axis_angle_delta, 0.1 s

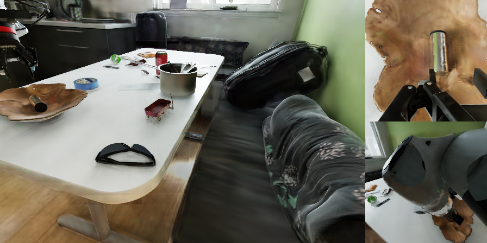R 400 284 100, -5 -57 -82, -100 7 2, 55. Camera 280 -503 309, 67 55 -50, 65 -76 4

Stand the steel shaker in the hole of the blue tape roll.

position: 0.9 -1.8 -4.0; rotation: -0.98 -0.10 0.15 6.7; gripper: 5.4
